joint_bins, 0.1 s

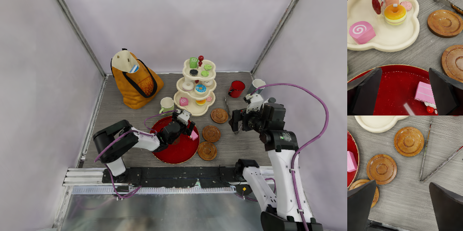R joints -5 40 49 -48 -15 -12, 217 -282 220, 77 21 -61, 26 -97 0, 82. L joints -59 101 36 51 -22 -6, 280 -47 99, 78 -58 -23, -60 -80 1, 75. Camera -116 16 854, 50 2 -87, -1 -100 -2

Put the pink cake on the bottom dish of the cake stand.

128 128 128 128 128 128 244 128 125 128 123 133 129 223
